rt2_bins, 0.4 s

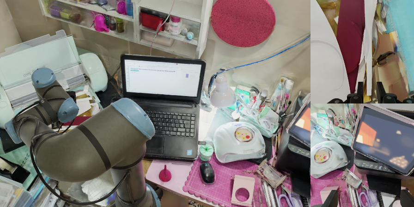R 377 -339 422, 47 0 -88, -2 -100 -1, 87. L 385 617 148, 7 10 -99, -89 -45 -10, 22. Camera -229 50 1174, 62 16 -77, 24 -97 0

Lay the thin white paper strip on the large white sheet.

0 128 128 128 128 128 128 1 130 130 107 128 128 128 190
